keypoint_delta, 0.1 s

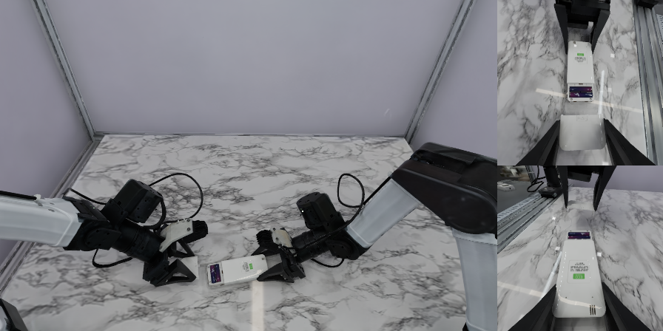R 31 626 375, -88 45 -16, -18 -1 98, 54. L -123 583 351, 68 74 4, 19 -12 -97, 54. Camera 638, 1 65 76, 100 -1 0

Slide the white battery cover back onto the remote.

R500500500492500540508500460 L518504510506492506508493493
